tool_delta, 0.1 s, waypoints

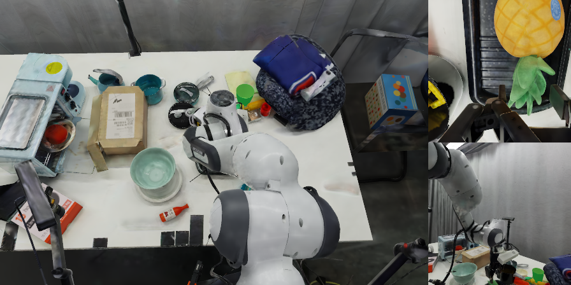R 9 1039 496, -4 100 1, 0 1 -100, 55. Camera 1136, 0 89 45, 100 0 0

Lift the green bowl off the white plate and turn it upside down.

R479522478500492494501
